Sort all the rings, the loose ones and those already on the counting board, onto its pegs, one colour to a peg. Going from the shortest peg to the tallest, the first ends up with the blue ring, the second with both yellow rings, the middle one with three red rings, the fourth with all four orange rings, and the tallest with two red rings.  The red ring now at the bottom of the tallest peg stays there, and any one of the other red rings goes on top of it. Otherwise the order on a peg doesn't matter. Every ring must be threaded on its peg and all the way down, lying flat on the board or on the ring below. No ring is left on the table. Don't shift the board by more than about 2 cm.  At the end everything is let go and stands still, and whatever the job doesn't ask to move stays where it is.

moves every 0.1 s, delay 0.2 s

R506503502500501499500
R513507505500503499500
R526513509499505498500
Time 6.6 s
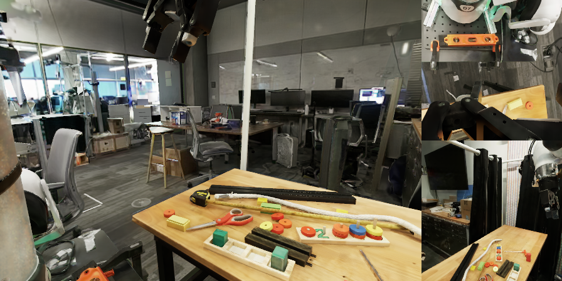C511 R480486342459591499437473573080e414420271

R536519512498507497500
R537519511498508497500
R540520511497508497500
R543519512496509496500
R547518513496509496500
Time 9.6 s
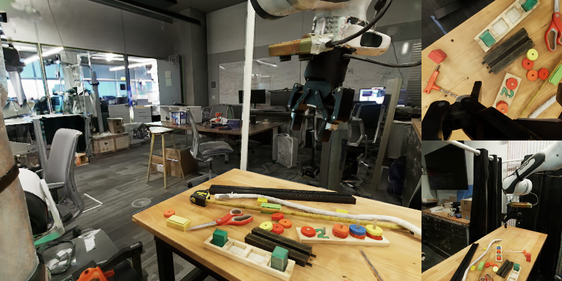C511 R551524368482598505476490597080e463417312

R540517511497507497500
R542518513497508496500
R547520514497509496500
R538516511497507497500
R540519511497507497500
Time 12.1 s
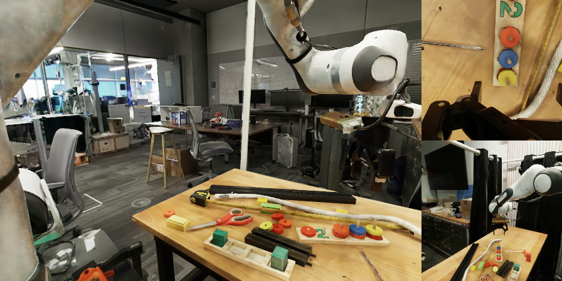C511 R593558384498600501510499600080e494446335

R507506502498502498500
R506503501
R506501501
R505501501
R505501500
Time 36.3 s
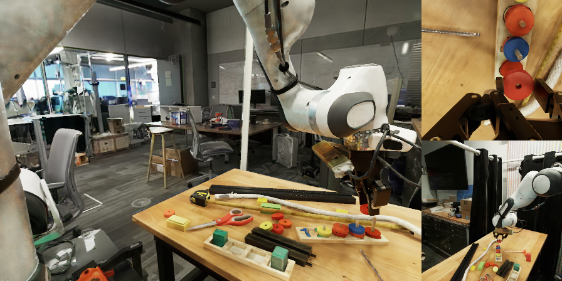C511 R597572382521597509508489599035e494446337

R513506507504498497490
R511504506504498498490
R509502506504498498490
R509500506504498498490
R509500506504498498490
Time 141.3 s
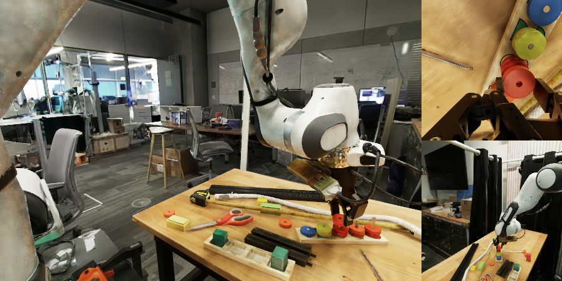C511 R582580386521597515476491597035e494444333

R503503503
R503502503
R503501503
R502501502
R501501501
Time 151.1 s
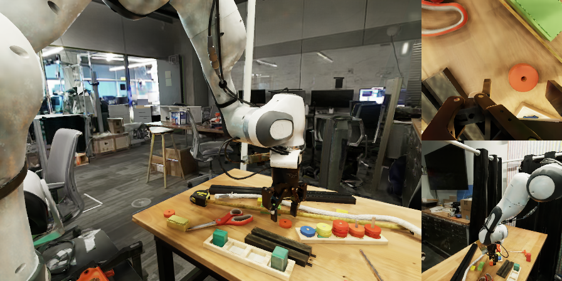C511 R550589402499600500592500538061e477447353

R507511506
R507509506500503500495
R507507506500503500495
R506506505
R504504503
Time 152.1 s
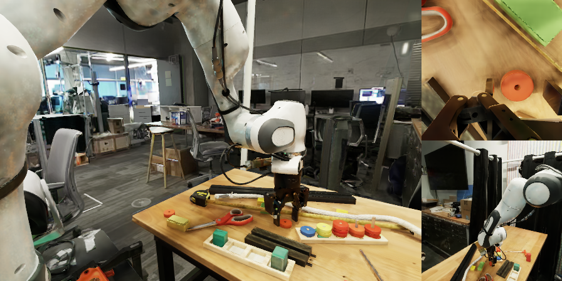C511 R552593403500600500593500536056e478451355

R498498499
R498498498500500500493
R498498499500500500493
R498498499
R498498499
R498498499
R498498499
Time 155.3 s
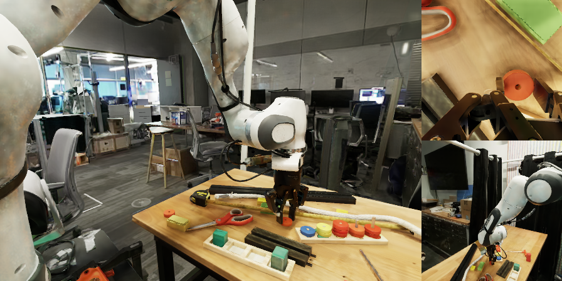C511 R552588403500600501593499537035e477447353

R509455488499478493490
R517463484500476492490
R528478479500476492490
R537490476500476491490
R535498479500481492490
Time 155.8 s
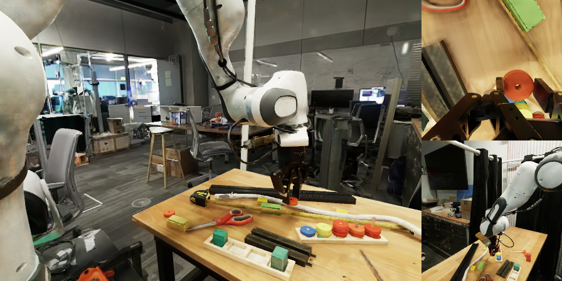C511 R556572401507600503580493559035e474438347

R537502481501482492490
R538503485501481492490
R535503489501482493490
R538504488501482492490
R541505489501481492490
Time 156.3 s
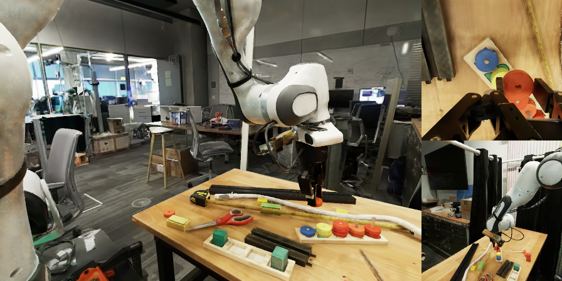C511 R570570391514599506563487576035e479437342

R540505491501483492490
R539507492501484493490
R535509495501485493490
R532510498501487494490
R528510500501489494490
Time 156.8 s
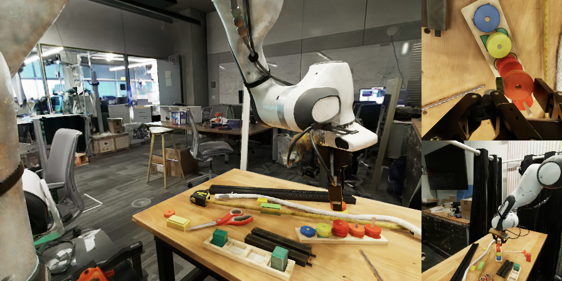C511 R582570384519598511543482588035e485438337

R525509502500491495490
R519508504500494496490
R516510506500496497490
R513513507501497497490
R513515506501498497490
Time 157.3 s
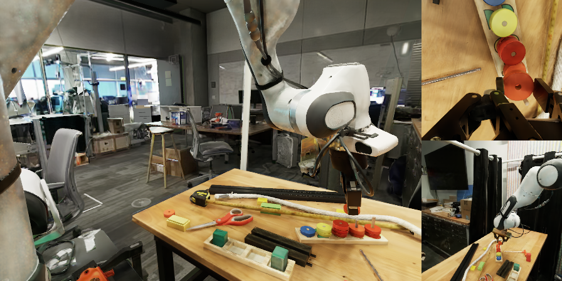C511 R586571383520597513536481591035e489440335

R513517505500499497490
R513517504
R513514505
R512511505
R512508505
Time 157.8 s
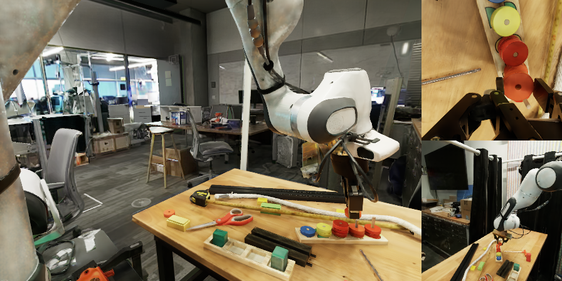C511 R587574383520597513534481592035e490442335

R511507505
R511506505
R510507505
R509507504
R506506503
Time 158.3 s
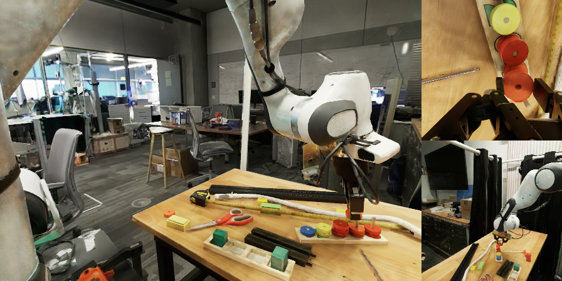C511 R588575383521597513534480592035e491443335

R504503502
R501500502
R500498501
R498498501
R498498500
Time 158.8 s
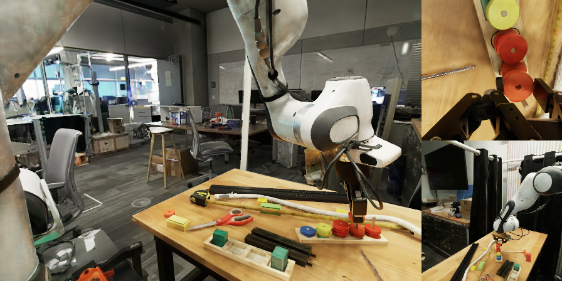C511 R590576384523596513533480592035e493445336

R498499499
R498499499
R498499499
R498499499
R498499499
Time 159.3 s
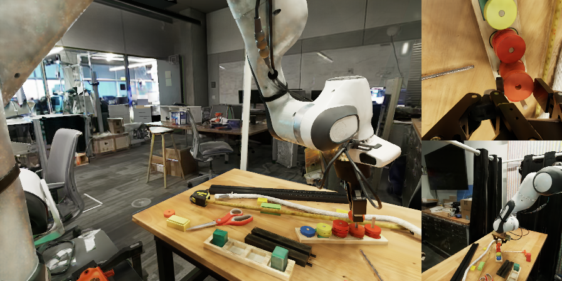C511 R590576384523596513534479592035e493445336

R498499499
R500500501
R501501502500500501490
R502503503
R502504503
R503505503
R503505503
R503505502
R503505502
R504505502
R503505502
R502504502
R501503501
hold
R500501500
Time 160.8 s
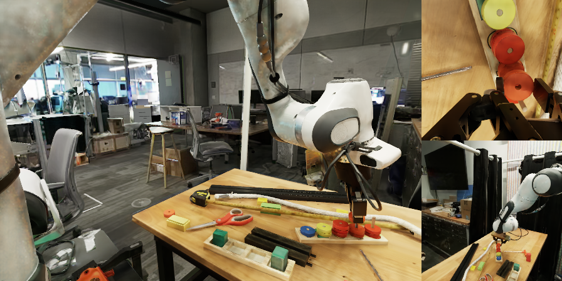C511 R591578385522597513534480592035e494447337

R500500500
R500501501
hold
R500502501
R500502500
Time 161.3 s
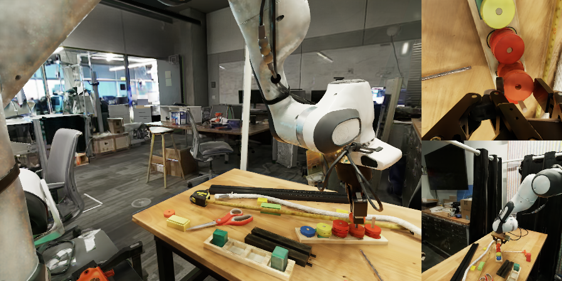C511 R591578385522597513534480592035e494447337

R500502500
R500502500
R500502500
R500503501
R500503500
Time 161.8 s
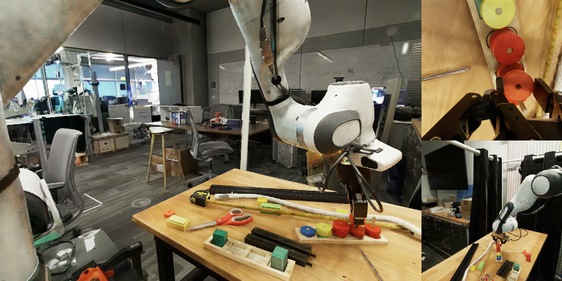C511 R592579385522597513534480592035e495448337

R499502500
hold
hold
hold
R499501500
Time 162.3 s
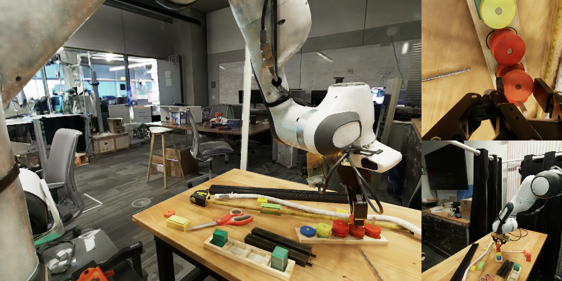C511 R592580386522597513534480592035e495449337

R500502499500500501490
R500503499499500502490
R500504498499500503490
R501506498497500506490
R501508497495500509490
R502509498493500511490
R504509497492499512490
R506507498494499508490
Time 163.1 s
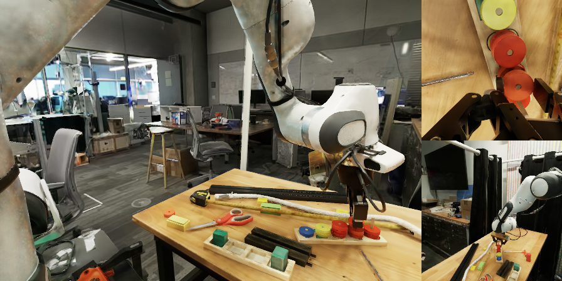C511 R590582385511599509536487593035e497451337

R507506498496500504490
R506504498497500501490
R504503497
R504501497498500499518
R503499497498500499518
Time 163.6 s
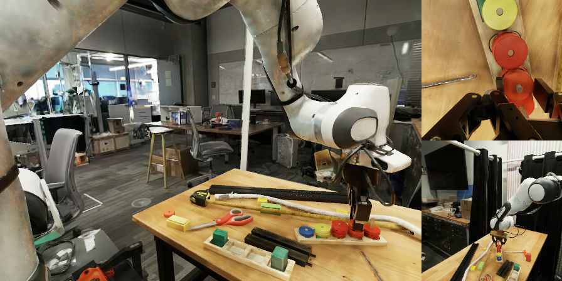C511 R591584385505600507536492593035e498454338

R503499498498500499518
R501499498498500499512
hold
hold
R498501501
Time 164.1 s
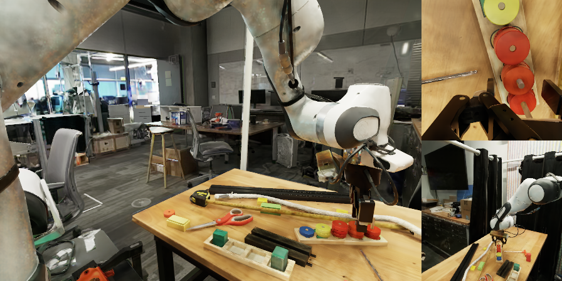C511 R592583384506600505536493593053e498455338

hold
hold
hold
hold
hold
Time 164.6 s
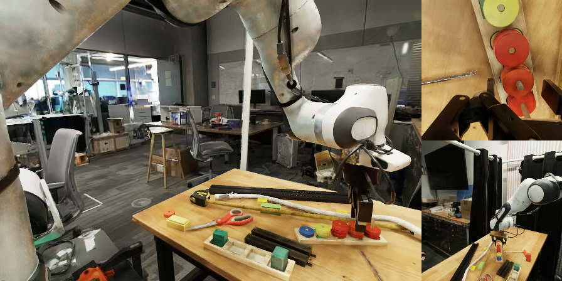C511 R592584384506600504536494593053e498454339

R499492500
R499485500
R497468501501499500508
R494452501501499501508
R478455505500494501506
R463464507499489501500
R452477508499486501500
R444488508499484501500
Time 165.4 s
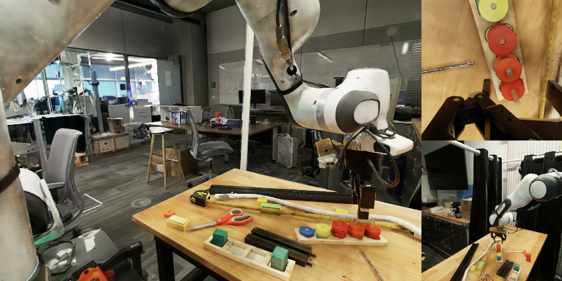C511 R590572387507600504532494595061e494448338

R443493508500482501500
R444494508501481500500
R457493504501485500500
R457492504501485499500
R456491506501484499500
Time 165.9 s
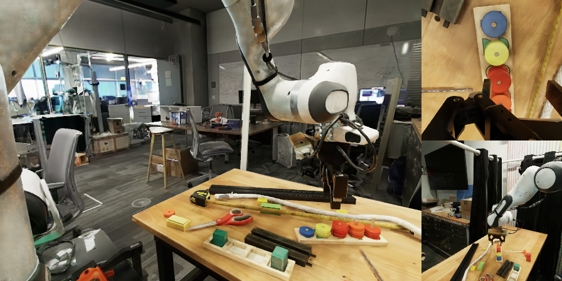C511 R574571392504600503516497599061e487441338

R451492509502483499500
R460492507502486499500
R458492506502485499500
R457492506502484498500
R452492508502482498500
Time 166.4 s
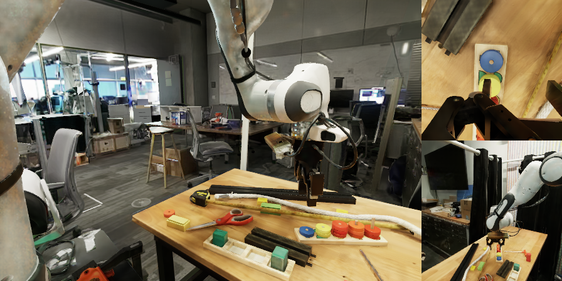C511 R560571395502600502501498600061e482436337

R461492506502486499500
R459491507502485499500
R458491507502484499500
R453491508502482498500
R462492506502486498500
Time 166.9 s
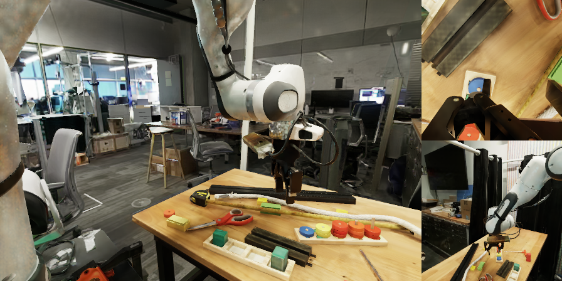C511 R546571399502600502484498599061e477432337

R460491506502486498500
R459491507502484499500
R454491508502482499500
R464491506502486499500
R462491507502486499500
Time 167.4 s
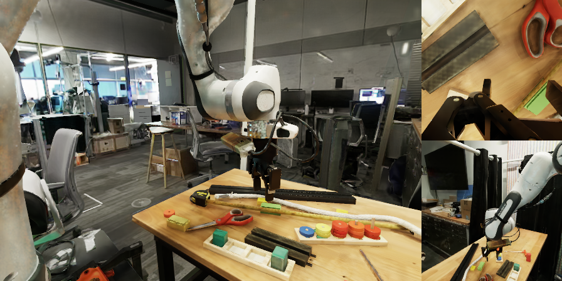C511 R531571403501600502468499595061e472429336

R460492507502484498500
R455492509502482498500
R463492506502486499500
R462492507502485499500
R461491507502484499500
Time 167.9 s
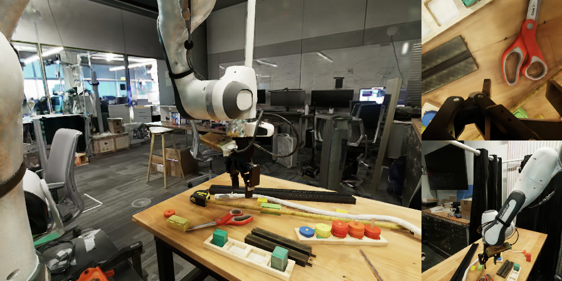C511 R517571407500600501453500588061e467427336

R456492509502482499500
R465492507502486499500
R464492507503486499500
R462492508503484499500
R457492509502482499500
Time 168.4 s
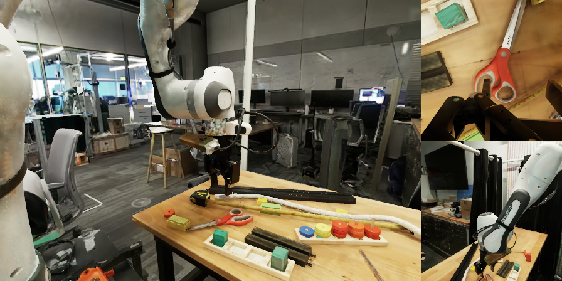C511 R503570411500600500440500580061e463425336

R465492507502486499500
R464491507502485499500
R462491507502484499500
R457492509502482499500
R465492506502486499500
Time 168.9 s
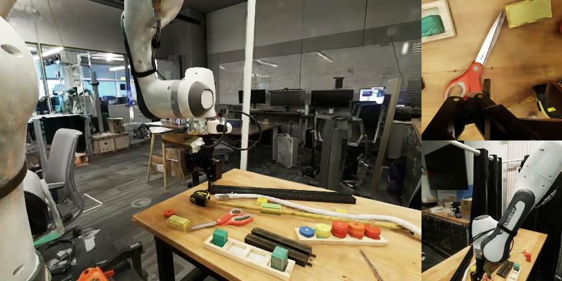C511 R490570415500600499428500569061e459425337

R464492507502486500500
R462492507502485500500
R459492508502483500500
R466492505501486499500
R470496505501487499500
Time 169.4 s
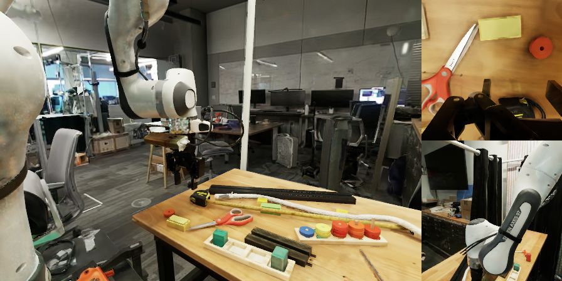C511 R475570420499600499417500556061e456424338

R474499504501488500500
R476502504501489500500
R479503504501490500500
R482504504501491500500
R488506504501493500500
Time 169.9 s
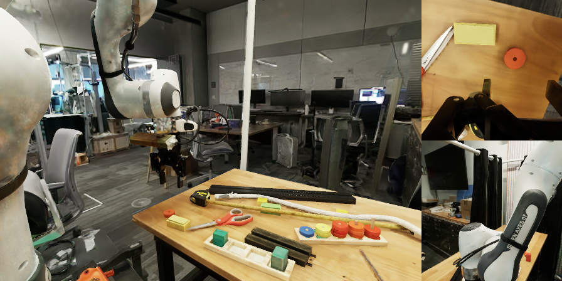C511 R465570422500600499411501546061e454424339

R493508504502495501500
R496509505502496501500
R498509506502496501500
R499509507503496500500
R499508508503497500500
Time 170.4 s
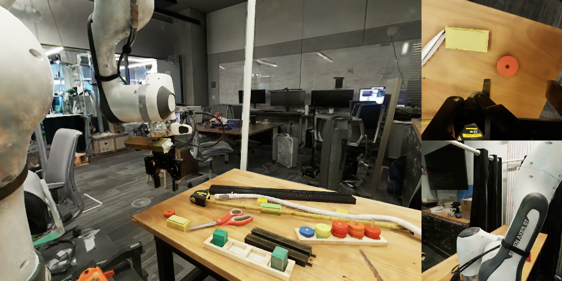C511 R462573421500600497410501543061e453426341

R500505508503497500500
R500503508503498500500
R500500508503498500500
R500499508503498500500
R500499507503498500500
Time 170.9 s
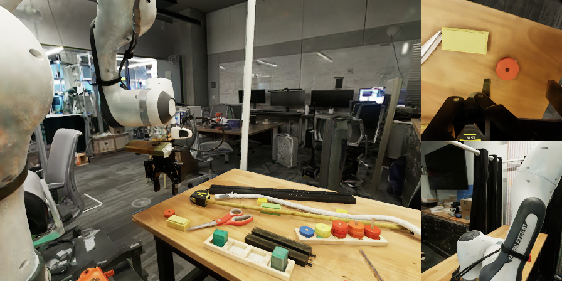C511 R462576421500600497409501542061e454427342

R500499507503498500500
R500499506502498500500
R500500503
hold
hold
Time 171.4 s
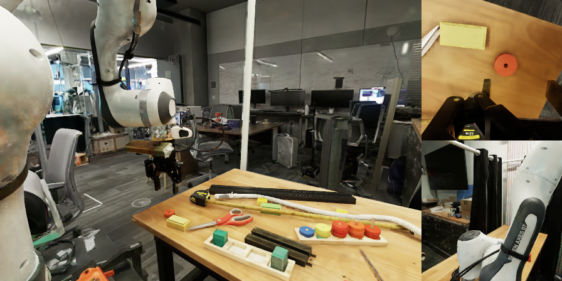C511 R462575423500600500409500542061e454427343

hold
hold
R501507499
R501514498
R502524496
R503529495
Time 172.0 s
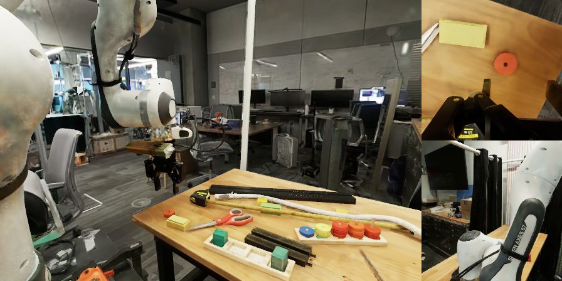C511 R462576423500600500409500541061e454428344

R502525495
R501522496
R501518498
R501514500
R500512501
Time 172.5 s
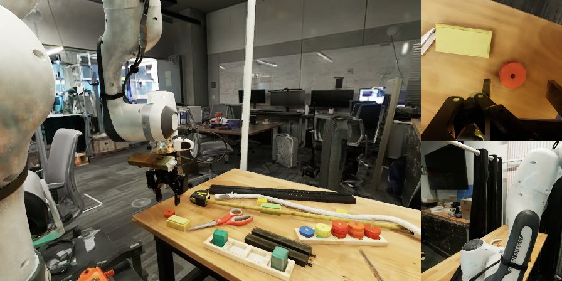C511 R463586421500600500408500540061e456432348

R500511501
R500510501
R500510501
R500510501
R499509501
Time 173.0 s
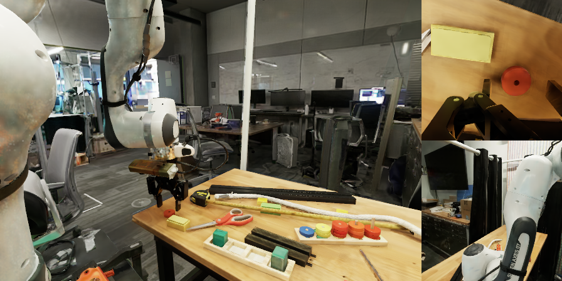C511 R464590421500600500408500539061e457434351

R499506501
R499504501
hold
hold
hold
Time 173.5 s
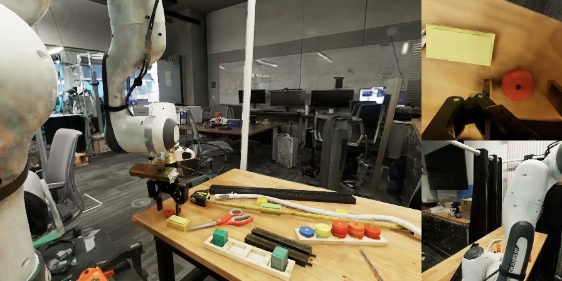C511 R464592421500600500408500539061e457436353

hold
hold
hold
hold
hold
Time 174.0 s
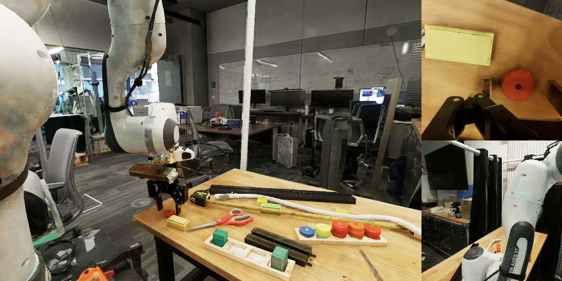C511 R463592421500600500409500541061e457436353

hold
R500499499500500500492
R500499499500500500492
R500499499500500500495
hold
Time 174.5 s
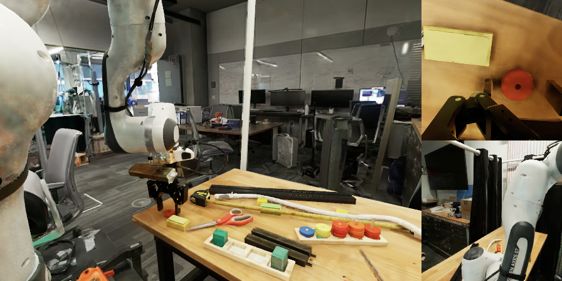C511 R463592421500600500409500541053e457436353

hold
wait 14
R500499499500500500460
R500499499500500500460
R500500499500500500460
R500500499500500500460
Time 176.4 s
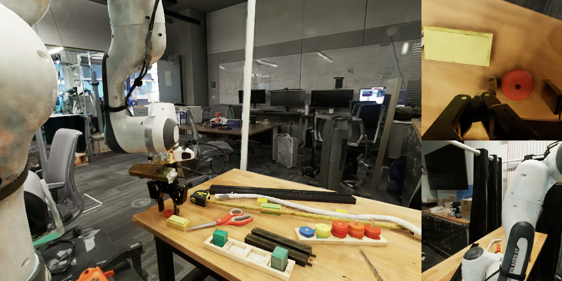C511 R463592421500600500409500541039e457436353

R500500500500500500464
R500500500500500500464
R500500500500500500464
hold
hold
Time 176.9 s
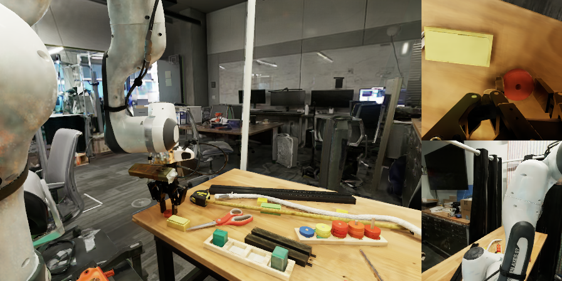C511 R463592421500600500409500541035e457435352

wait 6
R500495498
R499489496
R499475495
R499463495500501500490
R507449493501506499490
R514438489502512499490
R526450484501513500490
R535466480501513500490
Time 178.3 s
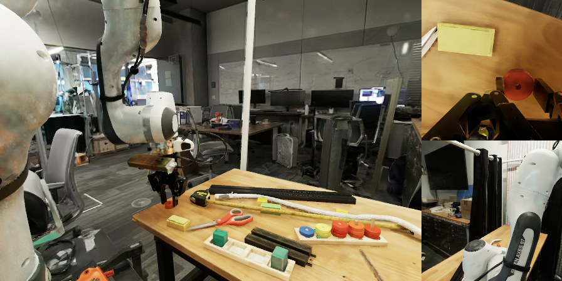C511 R466580422502600503410501544035e455430346

R541482478500512500490
R531494482500509501490
R531500485500508501490
R533501488501508501490
R539501489502509501490
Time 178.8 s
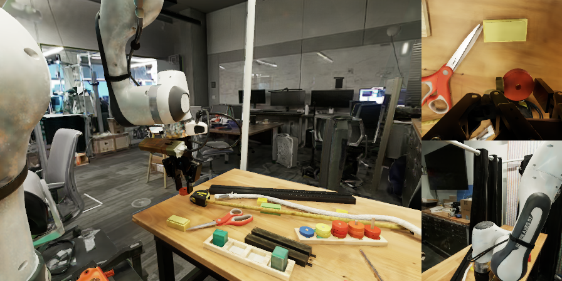C511 R480571415505600505417502556035e455423336

R532500492502507501490
R534500491502506501490
R536500491502506501490
R542501490503507500490
R534501493502505500490
